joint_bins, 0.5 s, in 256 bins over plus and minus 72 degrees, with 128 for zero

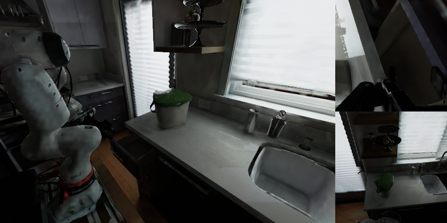R joints 64 -13 10 -161 -47 106 55, 232 172 23, 57 -60 -56, -47 32 -82, 49. Camera 5 -587 541, 61 66 -44, 73 -68 -1

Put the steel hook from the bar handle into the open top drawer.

123 113 116 128 131 133 119 140
